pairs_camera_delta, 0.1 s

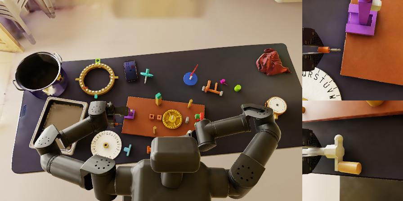R 82 287 1320, -52 33 79, 0 92 -38, 15. L -230 141 1384, 0 39 92, 0 92 -39, 12. Camera 1351, -2 -39 -92

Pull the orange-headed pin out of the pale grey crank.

R: position x=+0 y=+0 z=+0 rotation rx=+0.0 ry=+0.1 rz=+0.0 grip=-15 | L: position x=+0 y=-1 z=+1 rotation rx=+0.2 ry=+0.1 rz=+0.1 grip=-12
